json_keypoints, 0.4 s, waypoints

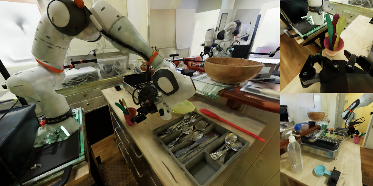R 368 -218 56, -53 58 -62, 74 68 0, 84. Camera 182 -650 426, 42 79 -44, 87 -49 -5
{"arm": {"points": [432.4, -287.9, 130.0, 330.0, -253.9, 55.9, 406.8, -183.1, 55.9]}}

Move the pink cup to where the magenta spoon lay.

{"arm": {"points": [413.7, -268.2, 136.4, 312.6, -236.1, 59.9, 388.9, -165.0, 59.9]}}
